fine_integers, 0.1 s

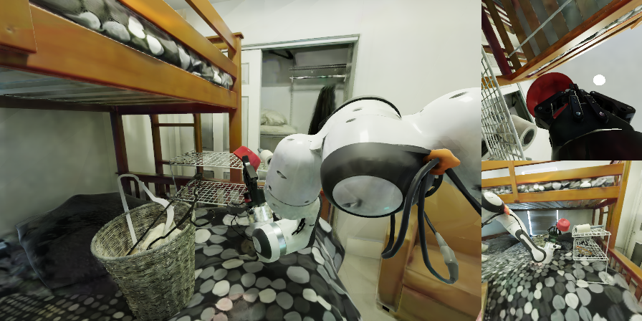R 652 156 418, 41 4 91, -87 32 38, 7. Camera 67 517 556, 85 -49 -20, -51 -86 0
65164,15636,41795,2289,3908,12308,692

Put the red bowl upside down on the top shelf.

69094,17774,41892,666,5312,10626,0
